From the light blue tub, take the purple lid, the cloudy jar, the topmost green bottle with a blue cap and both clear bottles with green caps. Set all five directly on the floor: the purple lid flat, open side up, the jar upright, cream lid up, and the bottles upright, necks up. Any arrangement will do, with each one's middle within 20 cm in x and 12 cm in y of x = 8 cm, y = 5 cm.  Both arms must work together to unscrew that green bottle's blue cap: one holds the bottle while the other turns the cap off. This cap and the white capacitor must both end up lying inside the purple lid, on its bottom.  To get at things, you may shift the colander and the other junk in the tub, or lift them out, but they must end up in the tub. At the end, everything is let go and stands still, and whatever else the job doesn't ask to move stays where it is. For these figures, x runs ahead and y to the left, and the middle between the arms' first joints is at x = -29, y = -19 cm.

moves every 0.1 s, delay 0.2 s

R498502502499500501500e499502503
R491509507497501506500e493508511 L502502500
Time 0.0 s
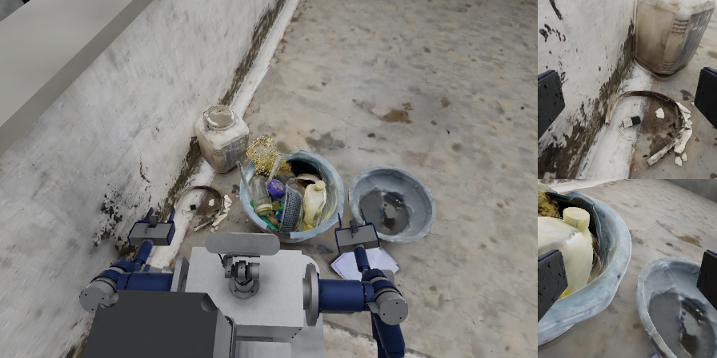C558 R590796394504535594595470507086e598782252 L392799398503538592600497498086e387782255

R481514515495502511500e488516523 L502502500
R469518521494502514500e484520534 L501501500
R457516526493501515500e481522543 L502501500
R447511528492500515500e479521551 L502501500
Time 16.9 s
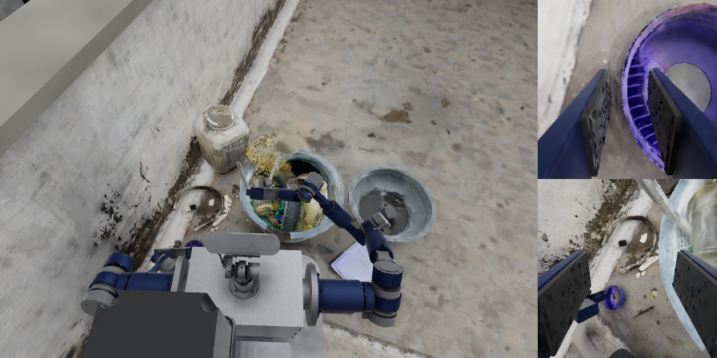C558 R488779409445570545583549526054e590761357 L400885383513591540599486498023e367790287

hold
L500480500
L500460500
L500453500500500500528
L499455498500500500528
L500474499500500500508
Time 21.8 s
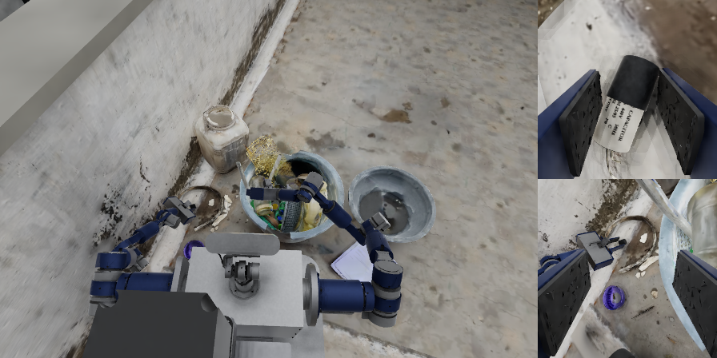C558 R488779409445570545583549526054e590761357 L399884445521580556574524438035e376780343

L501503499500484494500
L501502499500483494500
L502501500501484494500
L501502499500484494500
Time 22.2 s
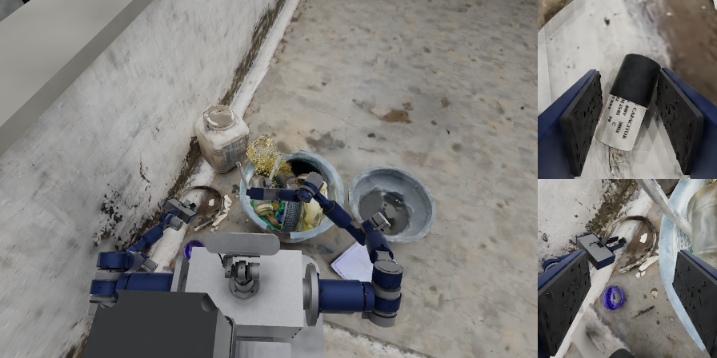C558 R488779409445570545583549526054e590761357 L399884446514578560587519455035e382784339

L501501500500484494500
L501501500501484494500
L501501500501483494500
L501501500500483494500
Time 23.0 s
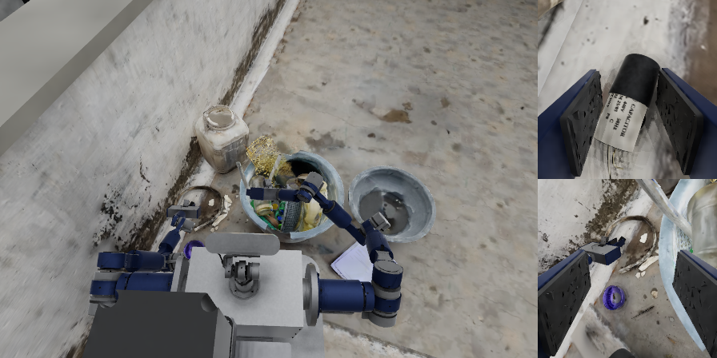C558 R488779409445570545583549526054e590761357 L398886445497577564600500504035e406785337

hold
hold
hold
L500501501499505501500
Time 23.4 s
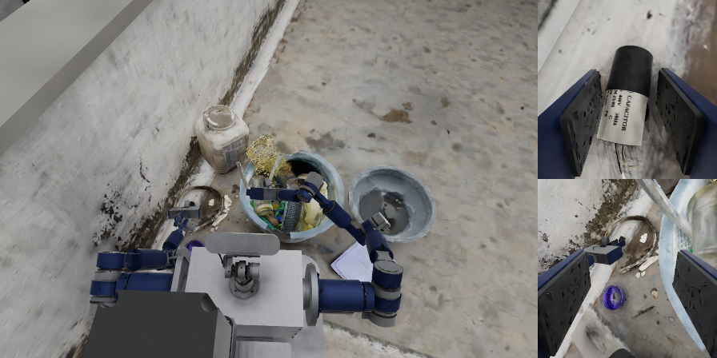C558 R488779409445570545583549526054e590761357 L399886446497577564600500505035e407784338

L499502501498510503500
L498502501497511504500
L498503501497512504500
L498502500498507502492
L498501499499501500492
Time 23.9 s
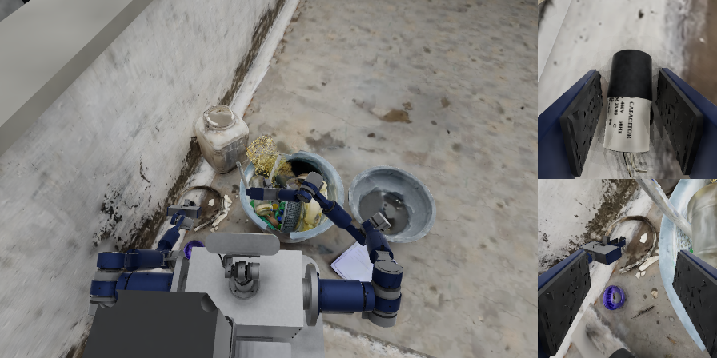C558 R488779409445570545583549526054e590761357 L398886447503579561599506487033e402784339

L500500500500500500484
L500500500500500500492
L500500500500500500484
L500500500500500500492
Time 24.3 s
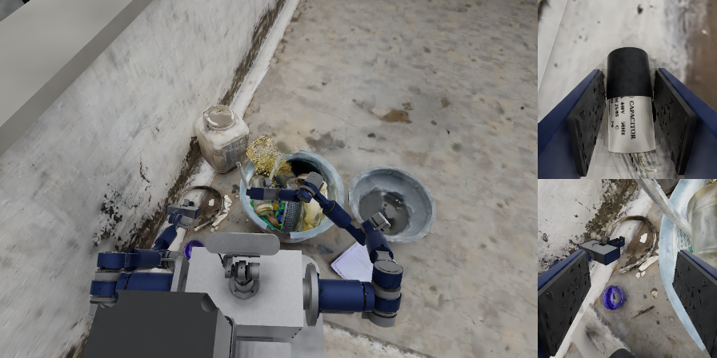C558 R488779409445570545583549526054e590761357 L398886446503580561599506487031e400784340

L500500500500500500492
L500500500500500500492
hold
hold
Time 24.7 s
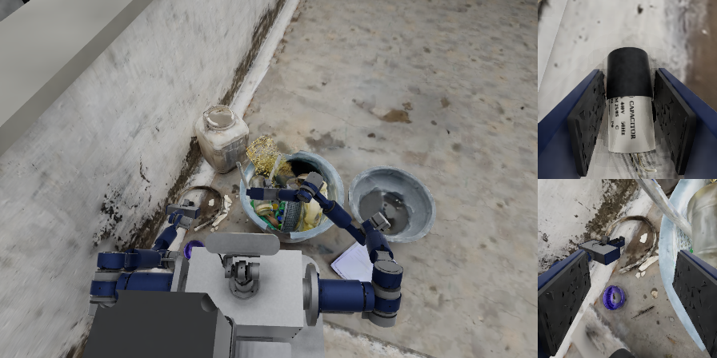C558 R488779409445570545583549526054e590761357 L398886446503580560599506487031e400785338

hold
L501489501
L502477503
L503473504
L503475502
L505469505
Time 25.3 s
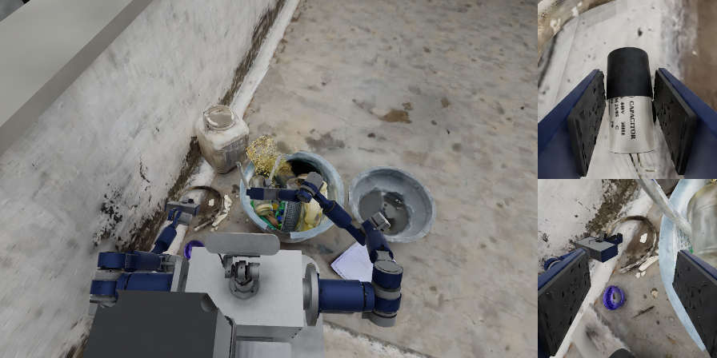C558 R488779409445570545583549526054e590761357 L398877448503579561599506487031e400786335

L507463508
L505477506
L501494501
hold
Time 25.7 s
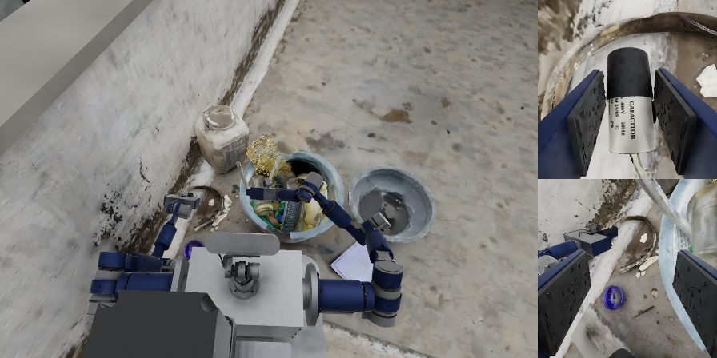C558 R488779409445570545583549526054e590761357 L401866451504579561599506487031e401787333

hold
hold
hold
L499499498502502502490e496503495
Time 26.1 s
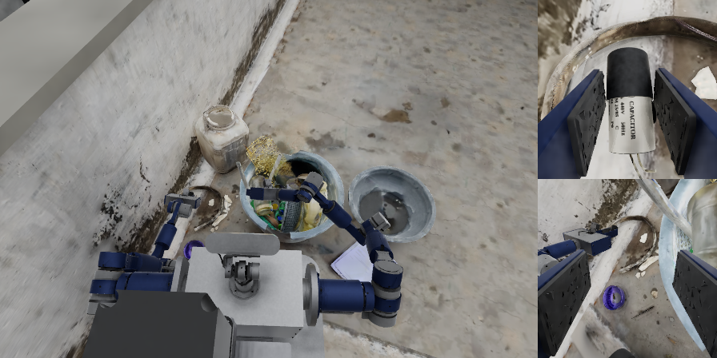C558 R488779409445570545583549526054e590761357 L401866450504579561599506487031e399788331

L498498491505507505490e484509480
L506498479507515508490e470514464
L523501463507521507490e461515453
L542504449505523504490e460510449
L548506444502521501490e466505455
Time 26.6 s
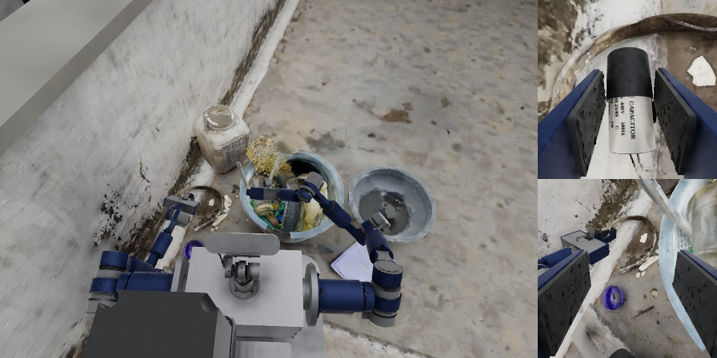C558 R488779409445570545583549526054e590761357 L407864440512573567592517465031e389792319

L535505458501514500490e478501471
L514502481500506500490e490500487
L502501495
hold
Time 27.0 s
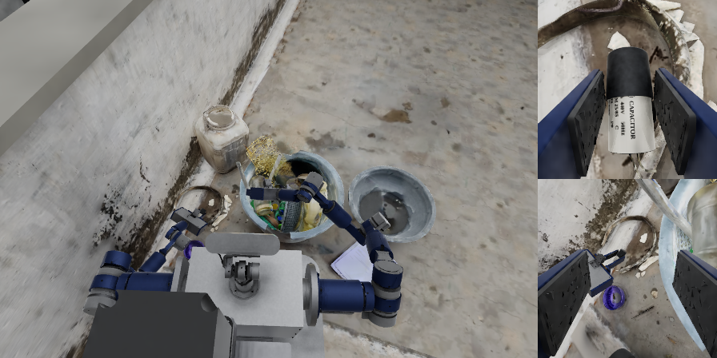C558 R488779409445570545583549526054e590761357 L419866425523573565584518449031e380794308

hold
hold
L496503491499499499490e496500493
L489509467497498498490e485498475
L483514439493496498490e474494456
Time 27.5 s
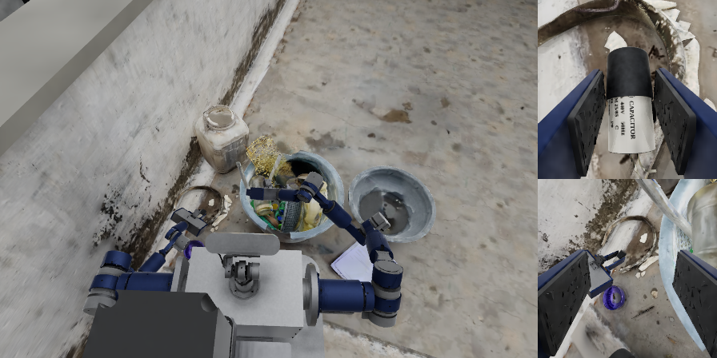C558 R488779409445570545583549526054e590761357 L418866423524572565585517450031e376793302

L482515419491496497490e467488445
L488509416491497496490e466482445
L492505426491498496490e471481455
L497501452494499497490e482486472
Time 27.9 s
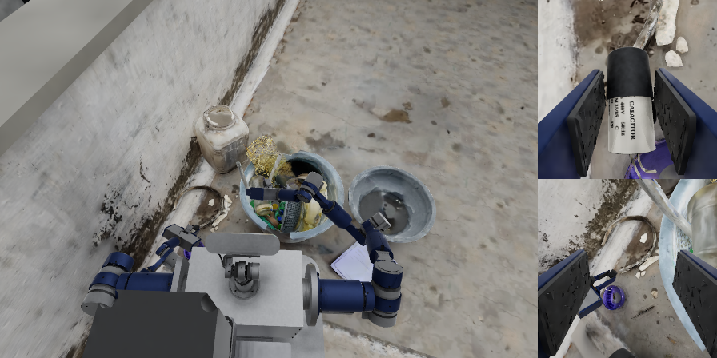C558 R488779409445570545583549526054e590761357 L411871392524579557588506454031e367789288

L499501480497500499490e493494489
L500500496
hold
hold
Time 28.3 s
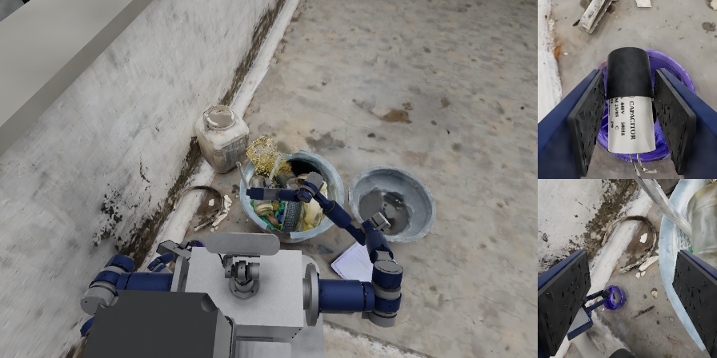C558 R488779409445570545583549526054e590761357 L410871383525581553589503454031e361786280

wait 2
L500508501
L500517501
L501520501501500500490
L501519501
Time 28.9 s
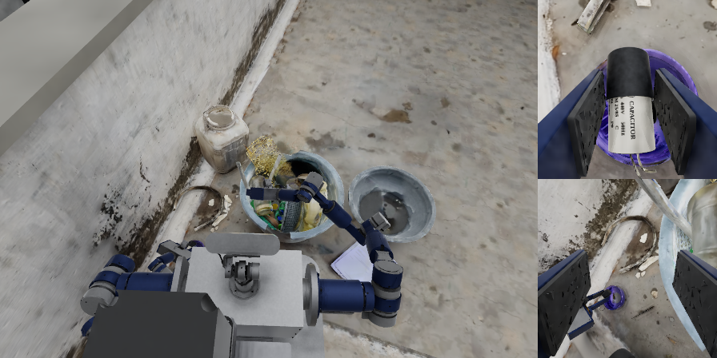C558 R488779409445570545583549526054e590761357 L410874383525581553589503454031e363786280

L502518501
L501517502
L501513501
L501510501
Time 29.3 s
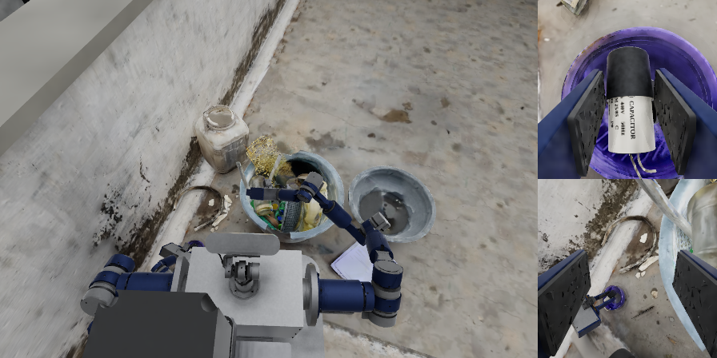C558 R488779409445570545583549526054e590761357 L411882384525580554589503454031e366788281

L500505501
hold
L500500500501500500514
L500500499501500500509
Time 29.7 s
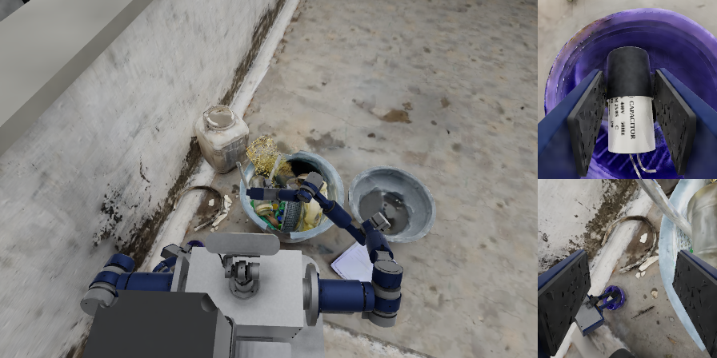C558 R488779409445570545583549526054e590761357 L411885384525580554589503454031e368789282

hold
hold
hold
hold
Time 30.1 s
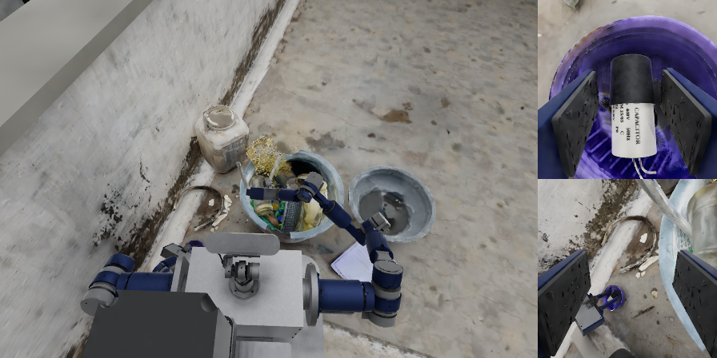C558 R488779409445570545583549526054e590761357 L411884385525580555589504454039e367788282

hold
L500481502
L500462505
L500456506500501500540
L500457505500500500540
L500476502500500500524
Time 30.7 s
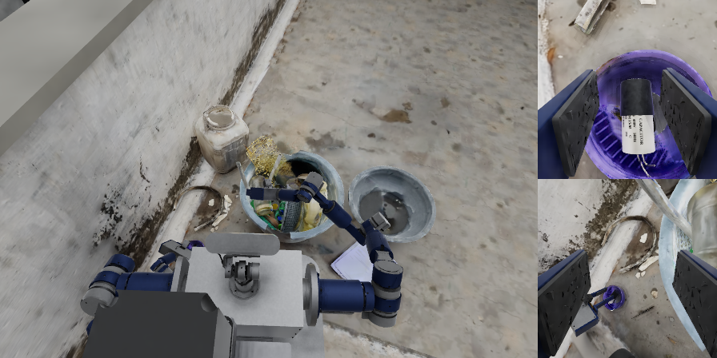C558 R488779409445570545583549526054e590761357 L411872387525579555588504453061e364787281

L500495499500500500506
hold
hold
hold
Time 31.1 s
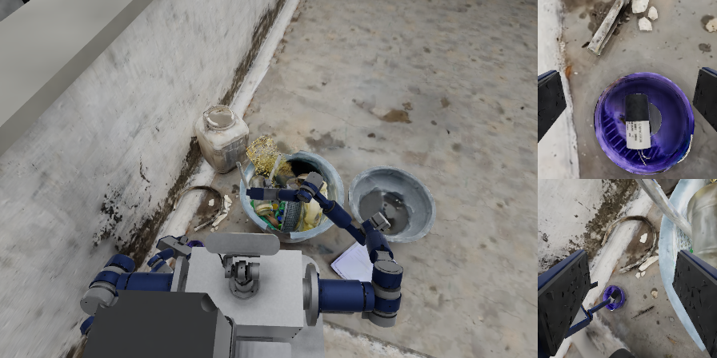C558 R488779409445570545583549526054e590760357 L411865387525579555588504453085e360786281

hold
R504505502499500498500e502498501
R516519508495502493500e504491506
R533534516491505486500e506482511
R550542521488508481500e508474515
R565541524486510479500e510468516
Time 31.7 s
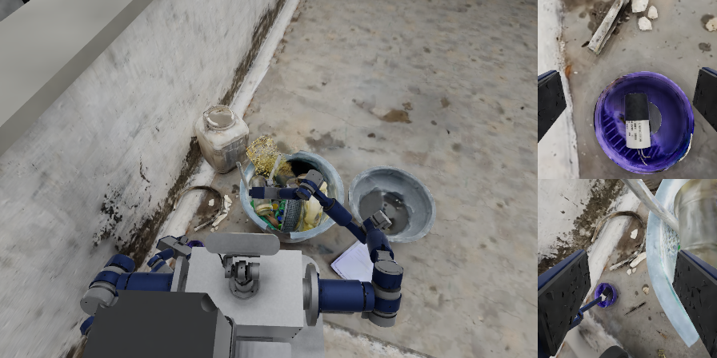C558 R495787412454579541589541520054e592756359 L411865387525579555588504453085e360786281

R576534524485513478500e511465515
R579524521486514479500e510464513
R573512516488514483500e510468510
R559504511491512488500e508475507
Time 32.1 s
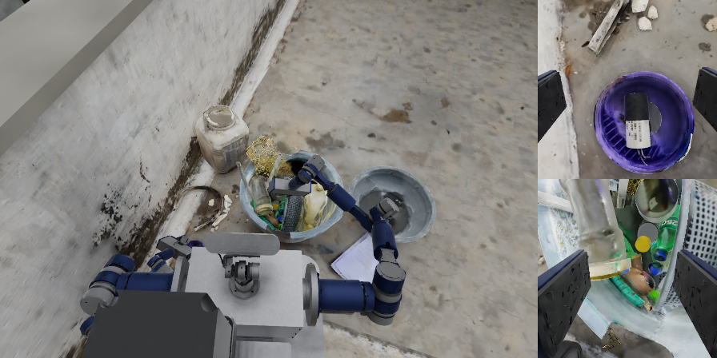C558 R529803421491597524599511494054e596743365 L411865387525579555588504453085e360786281

R536500506495507493500e505484504
R514500502498503497500e502494501
R503500501
hold
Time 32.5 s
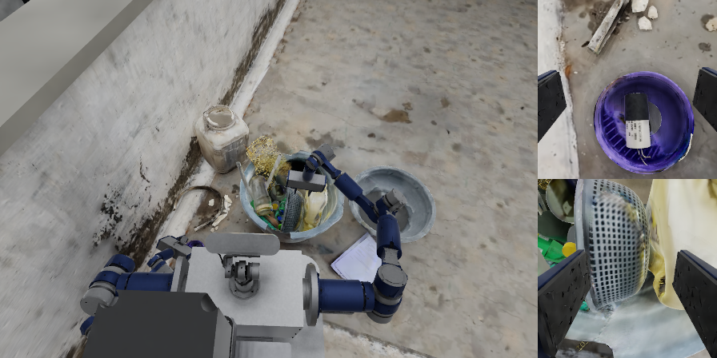C558 R542803423502598517599501484054e598736367 L411865387525579555588504453085e360786281

hold
hold
L500499503e501501503
L502499510498497500500e505505510
L505498519497494500500e512510518
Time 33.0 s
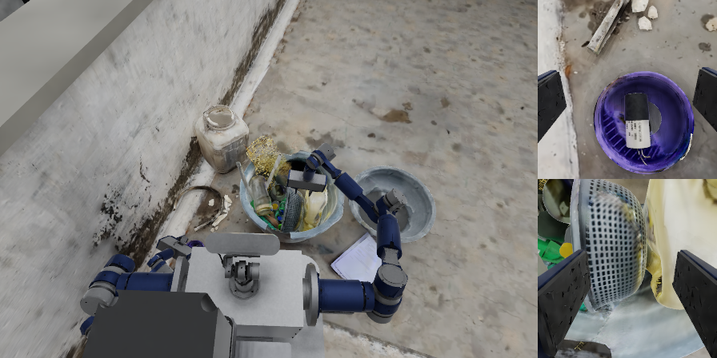C558 R543804423502598517599501484054e598736367 L411866387525580555589504454085e362787284

L508493529497493499500e518513527
L513489535496492498500e523514535
L519483541495490498500e528514544
L525476544494490498500e532511553
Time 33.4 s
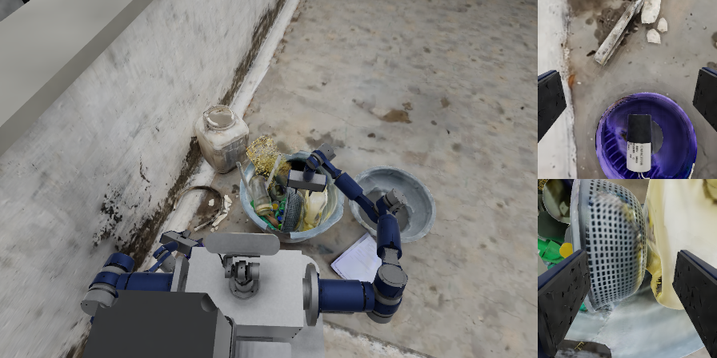C558 R543804423502598517599501484054e598736367 L415863399520583552594500465085e370791295

L530467546494491497500e535506559
L535458545493492497500e538500563
L539449542494493498500e539493565
L541441537495494499500e539485564
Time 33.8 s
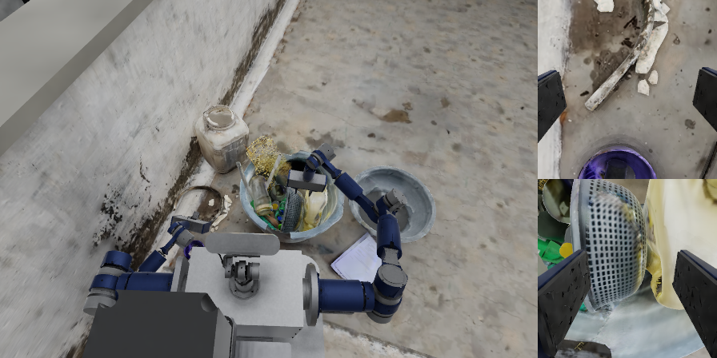C558 R543804423502598517599501484054e598736367 L426852414516588546597495477085e383792314

L539436530495496500500e539478562
L538432523495498500500e538472558
L534432516496498501500e535468551
L529435510497499503500e532466544
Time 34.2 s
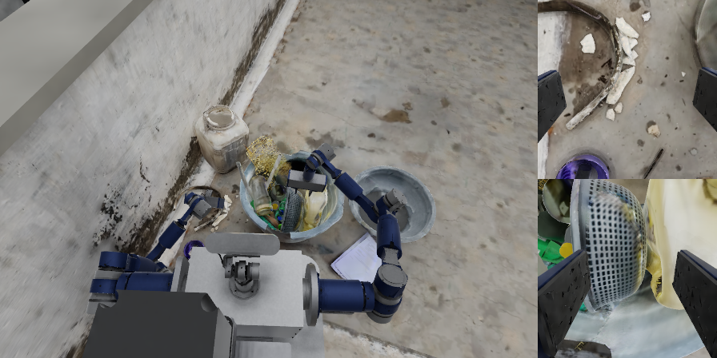C558 R543804423502598517599501484054e598736367 L444823426513592538599493485085e401783340

L523441506498499503500e528468536
L517450502499499503500e522472527
L512463500499500503500e516478519
L507478500e509487511
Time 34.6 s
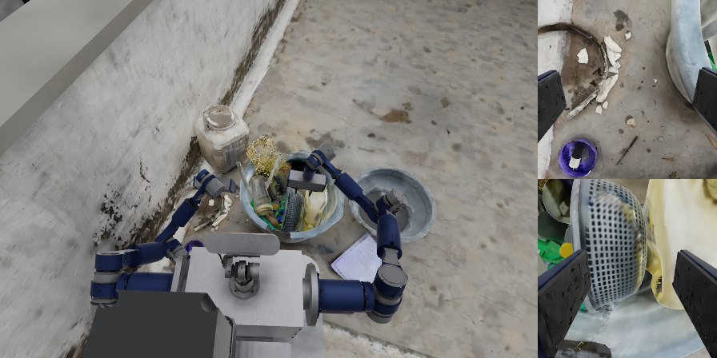C558 R543804423502598517599501484054e598736367 L453801427508593535599497486085e412773354

L503491500e503495503
hold
hold
hold
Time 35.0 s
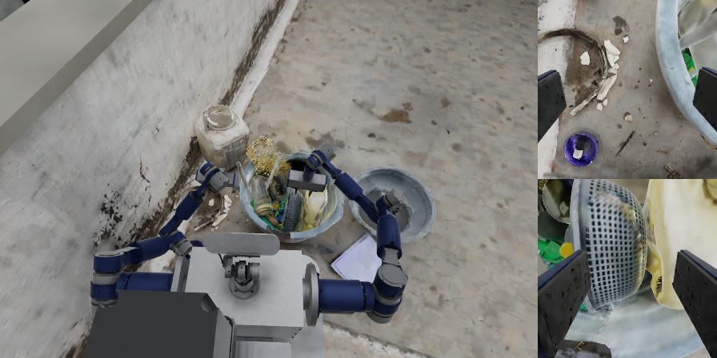C558 R543804423502598517599501484054e598736367 L455797427507593535599497486085e415769356

hold
L502503501501498500500e502502498
L507513502502494501500e507505493
L516525502503490502500e514508488
L524533502505487502500e520510483
L531535502509486502500e524511478
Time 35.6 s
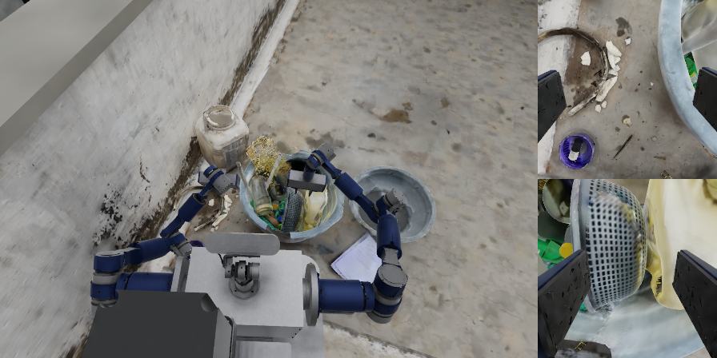C558 R543804423502598517599501484054e598736367 L458802428503592538600499495085e418771353

L537533500512488502500e527511474
L544527497514491500500e528509473
L549519495515493498500e527506474
L551512493515496497500e525504476
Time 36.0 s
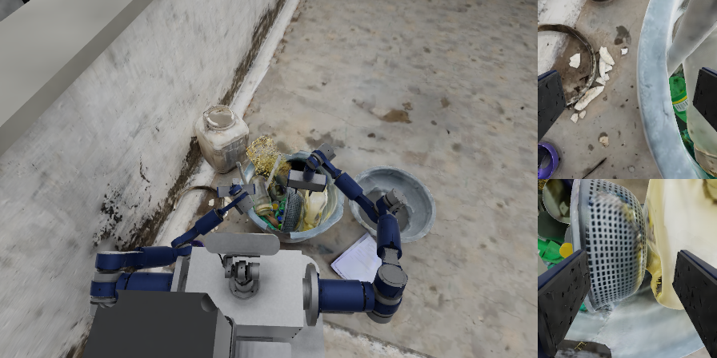C558 R543804423502598517599501484054e598736367 L475817428493583555599498516085e429775343

L548506492514500497500e521502479
L539502492511501497500e515501483
L525500494506501497500e510500490
L510500497e504500496
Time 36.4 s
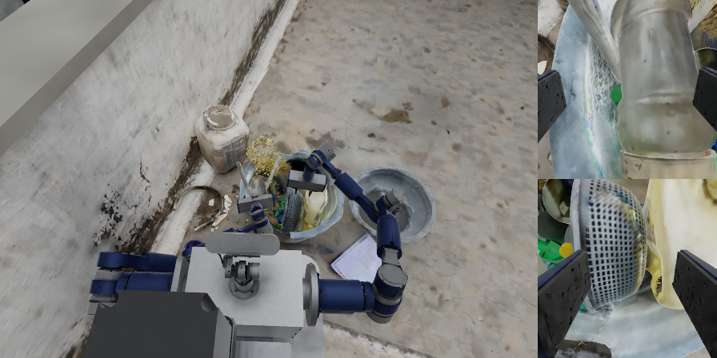C558 R543804423502598517599501484054e598736367 L493819425496572569598490516085e436776335

hold
hold
hold
hold
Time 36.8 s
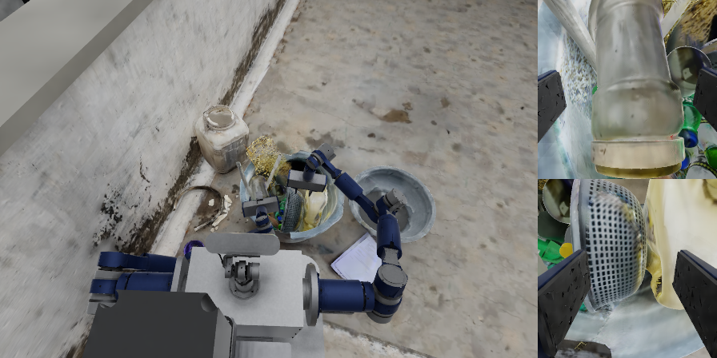C558 R543804423502598517599501484054e598736367 L495820424497572569598488516085e437776334

L500505506499499498500
L500510512499498495500
L500512513499498495500
L500512512499499497500e504498498
L500511511e506497498
L501509510
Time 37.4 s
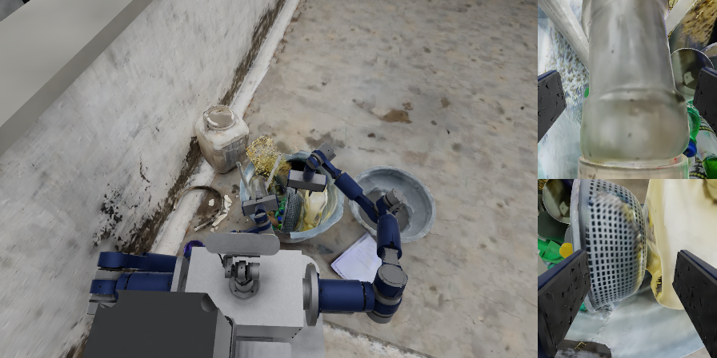C558 R543804423502598517599501484054e598736367 L494825430500573568597483518085e437775335

L500510510
L500510510
L500505506
L499504505
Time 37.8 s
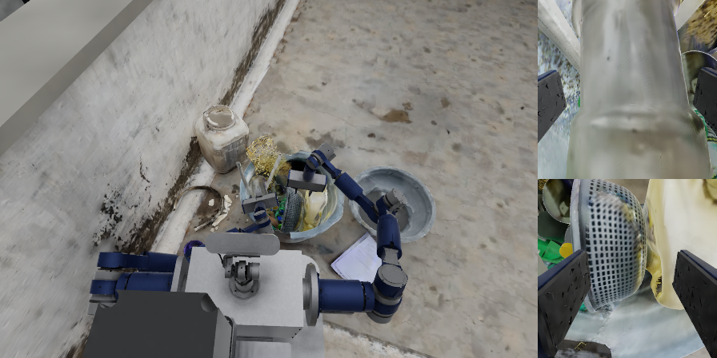C558 R543804423502598517599501484054e598736367 L495829433500573568597483518085e438773337

L500506506
L500506507
L500503504
L500502503
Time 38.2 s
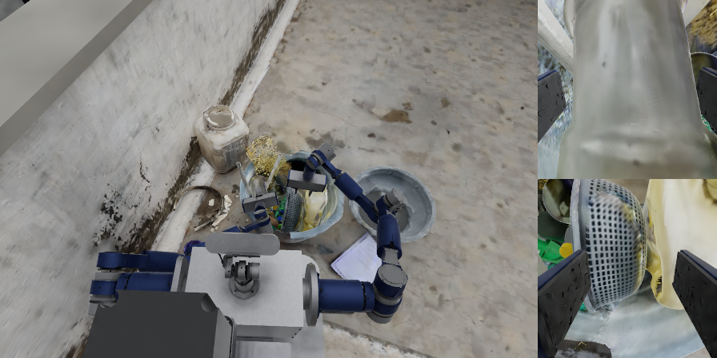C558 R543804423502598517599501484054e598736367 L495831435500573568597483518085e439772338

L500503504
L500504504
L500504504
L500504504
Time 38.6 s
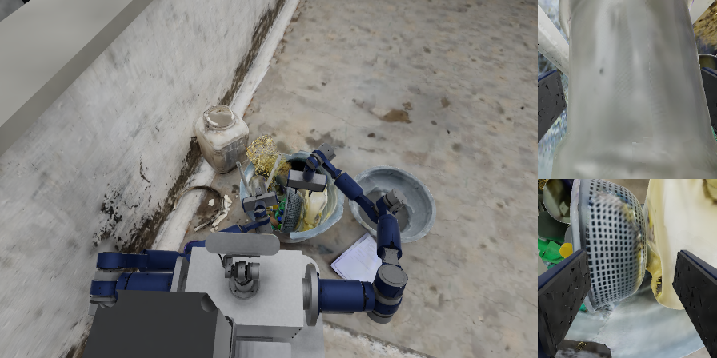C558 R543804423502598517599501484054e598736367 L495833437500573568597483518085e439771340

L500502503500500500492
L500500501500500500492
L500500500500500500484
L500500500500500500492
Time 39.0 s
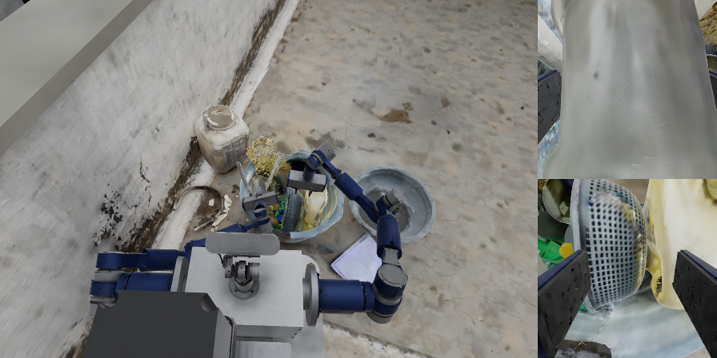C558 R543804423502598517599501484054e598736367 L495833437500573568597483518083e439770341

L500500500500500500492
L500500500500500500492
hold
hold
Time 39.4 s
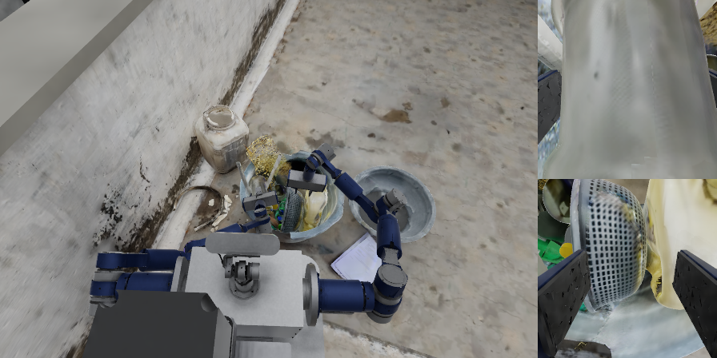C558 R543804423502598517599501484054e598736367 L495834437500573568597483518083e439770340

hold
L499488499
L498476499
L498472499
L499472498
L500473493
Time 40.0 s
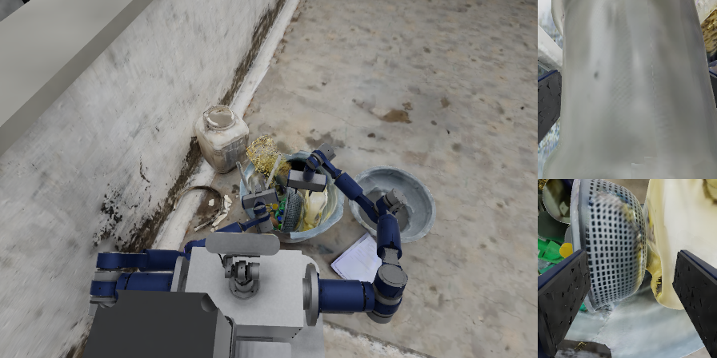C558 R543804423502598517599501484054e598736367 L494824437500573568597483519083e439771339

L502474489
L506476480
L508478472
L509479468
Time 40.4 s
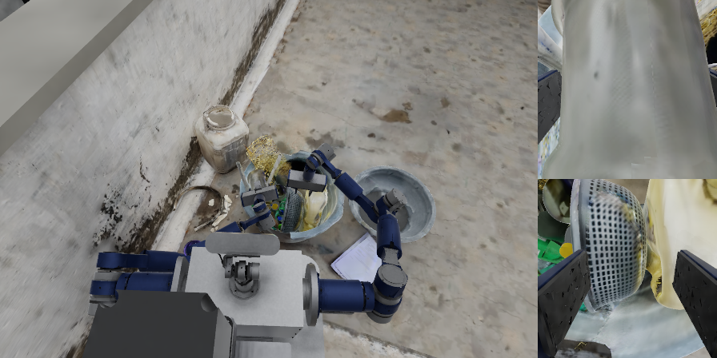C558 R543804423502598517599501484054e598736367 L495813431500573568597483519083e441772336

L509479467
L506488481e509502484
L502497495e506501491
L500501500
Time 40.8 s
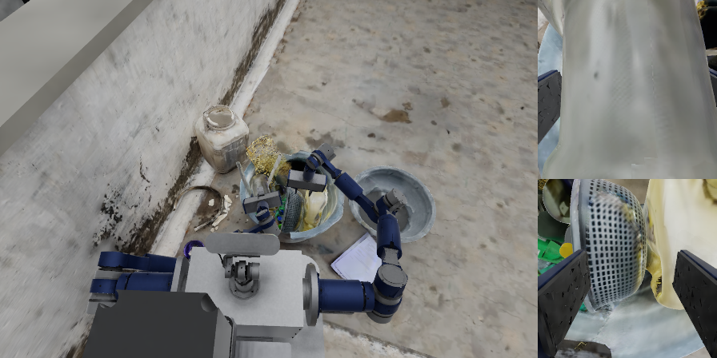C558 R543804423502598517599501484054e598736367 L498806421500573568597483519083e443774330

hold
hold
L495501498499499500490e499501500
L482506490494496500490e496503500
L468511478488493500490e494505500
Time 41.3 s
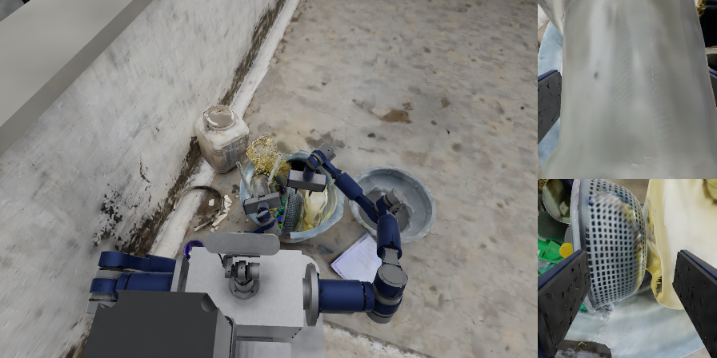C558 R543804423502598517599501484054e598736367 L496807420499575567596483520083e443774329

L458514467483491501490e492506500
L454514458479492501490e491507500
L455511452478494500490e489507500
L459507450479495500490e489507500
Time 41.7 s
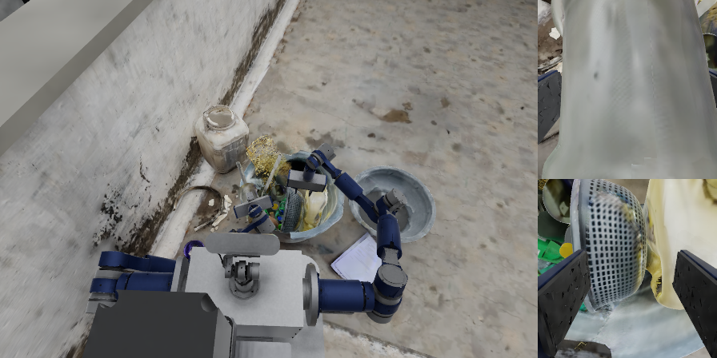C558 R543804423502598517599501484054e598736367 L481812408492587548594491533083e440776329

L466504453481497500490e491506500
L475501462485499500490e493505500
L485500476491500500490e495503500
L494500491496500500490e498501500
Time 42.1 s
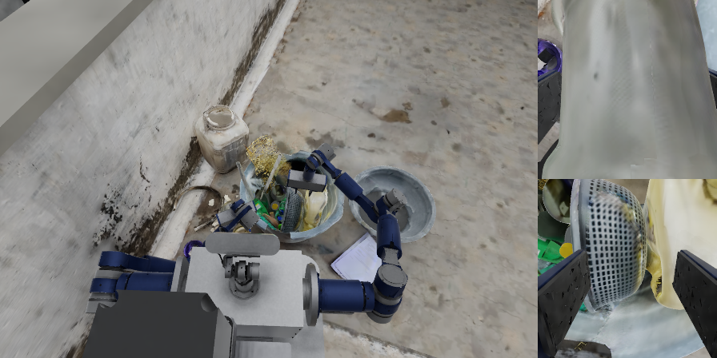C558 R543804423502598517599501484054e598736367 L465813388489597521592502539083e437779329

L499500499
L500500500
hold
hold
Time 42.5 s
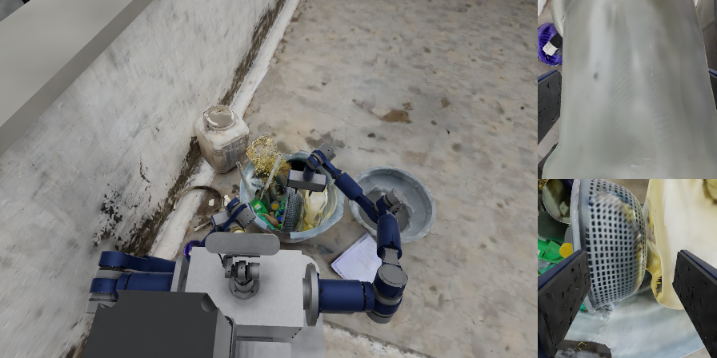C558 R543804423502598517599501484054e598736367 L464814387489598518592503539083e435779330

L490505505500499501490e492503505
L463514518498495503490e472506518
L430518535497490505490e449506533
L405510548499485505490e432500543
L397496552501482503490e427491544
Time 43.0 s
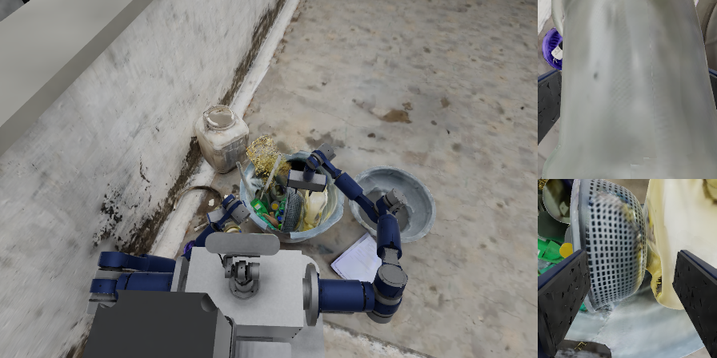C558 R543804423502598517599501484054e598736367 L449819394484598514589508545083e424780337

L409484545502482501490e436484537
L441482530502488500490e458485524
L477491512501496500490e484493509
L496498502
